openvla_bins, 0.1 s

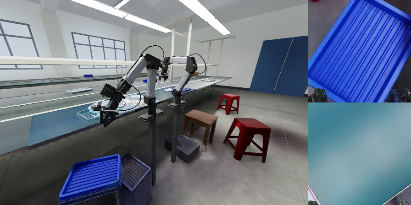R 90 -252 1205, -11 60 79, 98 -6 18, 50. L -292 120 617, -41 90 -15, -73 -22 64, 49. Camera 371, 0 -95 -32

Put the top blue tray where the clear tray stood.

137 124 134 127 132 129 135 132 133 127 127 120 126 134
